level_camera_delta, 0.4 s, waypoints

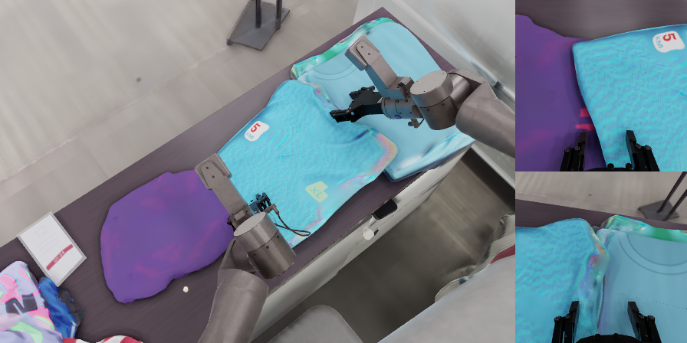R 191 889 582, -47 76 45, 69 0 72, 60. L -19 911 352, -8 81 58, 82 -28 51, 49. Camera 943, 0 90 43, 100 0 0

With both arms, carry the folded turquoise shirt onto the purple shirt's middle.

R501507498500500499500 L501502500500500500499
